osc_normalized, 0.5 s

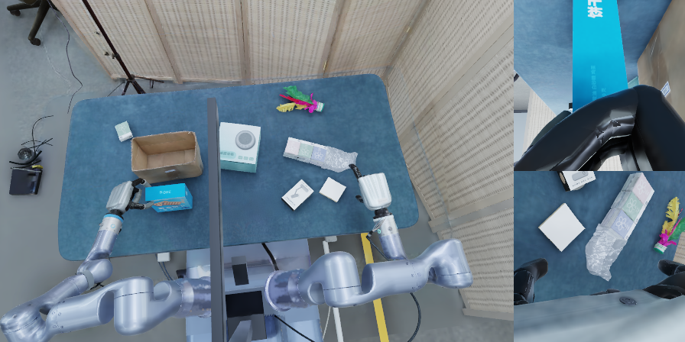R 306 -381 231, 50 25 -83, 81 23 55, 99, tips -1 79 128, -6 167 129, -18 82 83, -34 84 72, -50 83 64. L 337 310 152, 13 -77 -63, 99 13 5, 45, tips -1 94 118, 18 134 141, 23 81 92, 35 84 69, 52 85 62. Camera 0 -44 1230, 35 -2 -94, -8 -100 -1

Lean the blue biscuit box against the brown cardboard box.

[0.000, 0.000, 0.000, 0.000, 0.000, 0.000, -1.00, 0.000, 0.000, 0.000, 0.000, 0.000, 0.000, 0.000, 0.000, 0.000, 0.000, 0.000, 0.000, 0.000, 0.000, 0.000, 0.000, 0.000, -0.032, -0.022, -0.024, 0.028, 1.00, 0.000, 0.000, 0.000, 0.000, 0.000, 0.000, 0.000, 0.000, 0.000, 0.000, 0.000, 0.000, 0.000, 0.000, 0.000]
